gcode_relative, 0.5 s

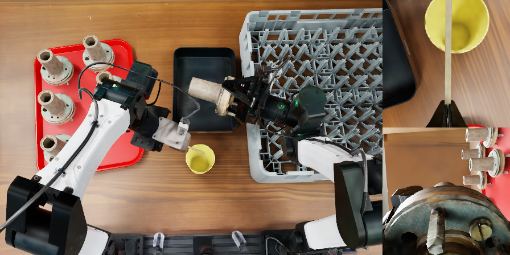R 341 -61 213, 35 94 -2, -3 -1 -100, 93. L 257 82 136, -10 -41 -91, -93 37 -6, 4. Camera 42 30 909, 30 -1 -95, -3 -100 0

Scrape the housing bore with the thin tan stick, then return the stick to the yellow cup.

T1 G91 G1 X0.0 Y0.0 Z0.0 A0.0 B0.0 C0.0 S52.0
T2 G91 G1 X34.3 Y41.3 Z26.1 A-0.9 B-2.3 C1.5 S0.0
